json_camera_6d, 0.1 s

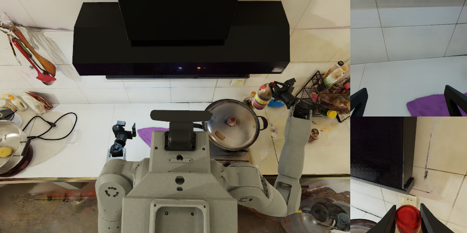R 532 -176 1160, -37 -72 59, 93 -32 19, 28. L -292 47 1304, 10 -66 74, 99 9 -5, 89. Camera 1459, -1 -48 -88
{"right": {"position": [0.532, -0.176, 1.160], "rotation": [-0.052, -0.615, -0.787, 0.926, -0.325, 0.192], "gripper": 0.028}, "left": {"position": [-0.292, 0.047, 1.304], "rotation": [0.031, -0.742, -0.670, 0.995, 0.088, -0.052], "gripper": 0.089}}

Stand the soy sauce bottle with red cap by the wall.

{"right": {"position": [0.494, -0.183, 1.162], "rotation": [-0.058, -0.606, -0.793, 0.932, -0.318, 0.175], "gripper": 0.000}, "left": {"position": [-0.315, 0.055, 1.294], "rotation": [0.035, -0.745, -0.667, 0.993, 0.103, -0.063], "gripper": 0.089}}
